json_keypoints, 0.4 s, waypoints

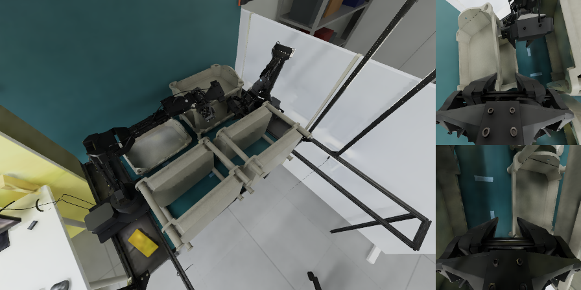R 29 -221 166, 37 31 -87, 92 -3 38, 47. L 50 -80 304, 31 -63 -72, -87 12 -48, 48. Camera -451 275 867, 43 -36 -83, -63 -77 0
{"right": {"points": [-15.9, -258.8, 271.3, -1.7, -220.3, 153.6, 59.9, -222.4, 179.3]}, "left": {"points": [13.4, -5.0, 390.3, 21.0, -76.1, 288.1, 80.0, -84.3, 320.8]}}

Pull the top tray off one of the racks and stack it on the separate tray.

{"right": {"points": [8.9, -246.0, 209.4, 33.5, -218.4, 90.5, 92.4, -218.3, 121.2]}, "left": {"points": [50.4, -67.8, 364.4, 60.8, -150.8, 272.1, 119.6, -151.4, 303.3]}}
